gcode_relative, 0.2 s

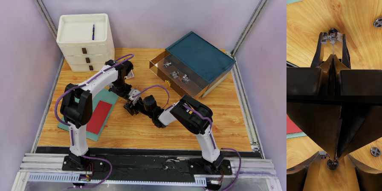R 321 112 39, 50 84 -23, 87 -49 7, 46. L 323 110 85, 2 1 -100, 86 -50 1, 1. Camera -164 1 957, 51 2 -86, 3 -100 -1

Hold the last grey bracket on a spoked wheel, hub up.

T1 G91 G1 X0.1 Y-0.2 Z0.4 A0.0 B0.0 C0.0 S39.7
T2 G91 G1 X0.5 Y0.0 Z-0.1 A0.0 B0.0 C0.0 S0.0
